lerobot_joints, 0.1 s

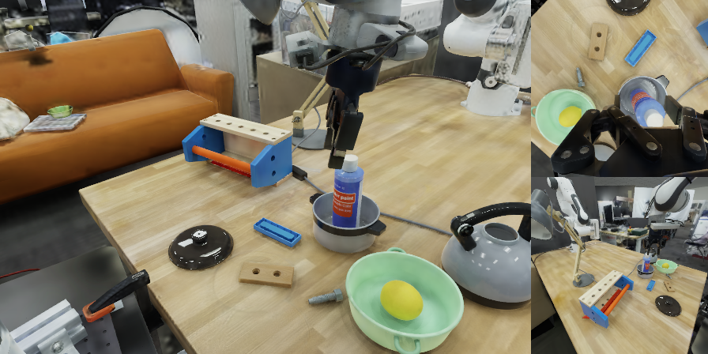R joints -4 14 9 -122 6 128 34, 531 66 186, -14 10 -99, 55 83 0, 64. Camera 169 -337 451, 43 75 -49, 85 -52 -5
{"j1.pos": -4.3, "j2.pos": 14.1, "j3.pos": 9.3, "j4.pos": -121.9, "j5.pos": 6.0, "j6.pos": 128.0, "j7.pos": 34.0, "grip.pos": 73}

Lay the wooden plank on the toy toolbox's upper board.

{"j1.pos": -2.7, "j2.pos": 3.6, "j3.pos": 9.4, "j4.pos": -144.4, "j5.pos": 5.2, "j6.pos": 145.1, "j7.pos": 41.1, "grip.pos": 73}
